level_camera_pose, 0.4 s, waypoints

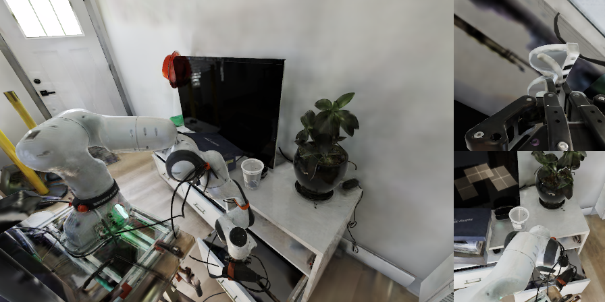R -22 986 481, -5 98 17, -99 -8 14, 9. Camera 1227, -4 53 85, 100 8 0
R494747370495598517401492514009

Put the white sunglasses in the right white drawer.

R494747370495599516401493514000
